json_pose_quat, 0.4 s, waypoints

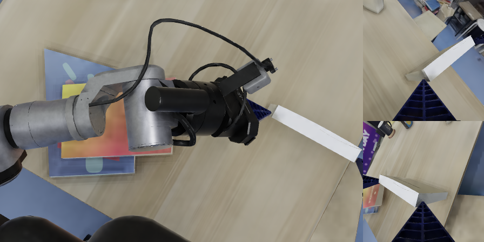R 408 -234 155, 44 64 -63, 39 -77 -50, 0. L 407 -47 151, 47 -61 -64, -58 -76 29, 0. Camera 159 -9 1161, 16 9 -98, 49 -87 0
{"right": {"position": [0.408, -0.234, 0.155], "rotation": [0.320, -0.894, -0.116, -0.290], "gripper": 0.000}, "left": {"position": [0.407, -0.047, 0.151], "rotation": [0.257, 0.874, -0.234, 0.340], "gripper": 0.000}}

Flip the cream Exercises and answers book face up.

{"right": {"position": [0.382, -0.226, 0.122], "rotation": [0.330, -0.891, -0.114, -0.289]}, "left": {"position": [0.379, -0.060, 0.124], "rotation": [0.271, 0.869, -0.236, 0.340]}}
